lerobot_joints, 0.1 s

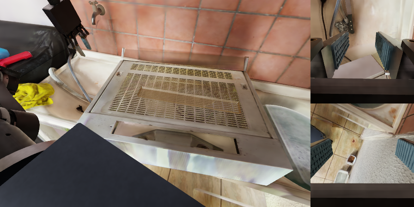R joints 52 -1 -107 101 123 -19, 355 -499 259, 30 -1 -95, 60 -77 20, 84. L joints -35 9 -73 95 -110 92, 481 664 197, 25 3 -97, 96 13 25, 39. Torso joints 162. Base. Head 32 47. Camera 100 31 528, 58 37 -72, 54 -84 0
{"right_j1.pos": 52.4, "right_j2.pos": -0.6, "right_j3.pos": -107.2, "right_j4.pos": 100.9, "right_j5.pos": 123.1, "right_j6.pos": -19.4, "right_grip.pos": 100, "left_j1.pos": -35.1, "left_j2.pos": 8.8, "left_j3.pos": -72.7, "left_j4.pos": 94.8, "left_j5.pos": -110.3, "left_j6.pos": 92.1, "left_grip.pos": 47, "t1.pos": 162.1, "forward.pos": 0.0, "left.pos": 0.0, "turn_left.pos": 0.0, "pan.pos": 32.3, "tilt.pos": 46.6}

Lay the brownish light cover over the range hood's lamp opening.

{"right_j1.pos": 52.4, "right_j2.pos": -0.6, "right_j3.pos": -107.2, "right_j4.pos": 100.9, "right_j5.pos": 123.1, "right_j6.pos": -19.4, "right_grip.pos": 100, "left_j1.pos": -35.1, "left_j2.pos": 11.7, "left_j3.pos": -71.6, "left_j4.pos": 93.8, "left_j5.pos": -110.3, "left_j6.pos": 89.2, "left_grip.pos": 50, "t1.pos": 162.1, "forward.pos": 0.0, "left.pos": 0.0, "turn_left.pos": 0.0, "pan.pos": 32.2, "tilt.pos": 46.6}
